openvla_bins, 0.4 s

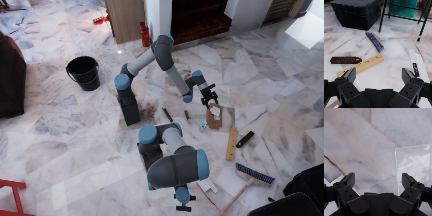R 160 620 1189, 17 50 85, -98 1 19, 85. L 403 -17 1360, 47 88 3, -81 44 -39, 85. Camera 1451, 0 -60 -80

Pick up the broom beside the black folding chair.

197 145 121 129 149 164 255 128 128 128 128 128 128 255
